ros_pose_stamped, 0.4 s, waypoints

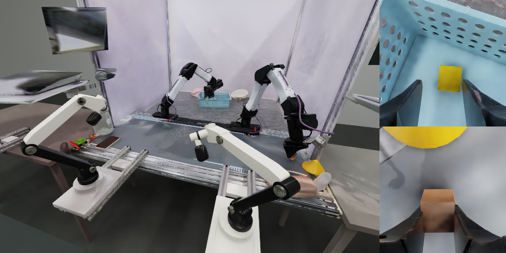R -311 -530 29, -19 -34 -92, -85 53 -2, 28. L 441 62 46, 71 47 -53, 52 -85 -7, 40. Camera -1119 -234 550, 85 25 -46, 29 -96 0
right_pose: {position: {x: -0.3106, y: -0.5303, z: 0.0294}, orientation: {x: 0.473, y: -0.858, z: 0.104, w: 0.170}}
right_gripper: {position: 0.0281}
left_pose: {position: {x: 0.4409, y: 0.0616, z: 0.0464}, orientation: {x: -0.846, y: -0.221, z: -0.459, w: 0.159}}
left_gripper: {position: 0.0397}

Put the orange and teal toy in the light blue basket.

right_pose: {position: {x: -0.2567, y: -0.4778, z: 0.0525}, orientation: {x: 0.466, y: -0.877, z: 0.037, w: 0.111}}
right_gripper: {position: 0.0000}
left_pose: {position: {x: 0.3561, y: 0.1178, z: 0.1323}, orientation: {x: -0.905, y: -0.232, z: -0.351, w: 0.061}}
left_gripper: {position: 0.0404}
